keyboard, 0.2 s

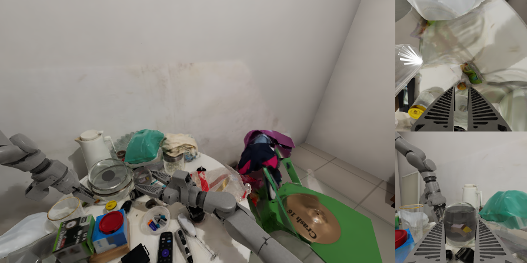R -220 491 464, -93 0 37, 37 0 93, 69. L -471 601 463, 26 94 22, -65 0 76, 29. Base. Camera 642, 0 50 87, 100 1 0

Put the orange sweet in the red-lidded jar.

R> x41 L> d2 f8 w1
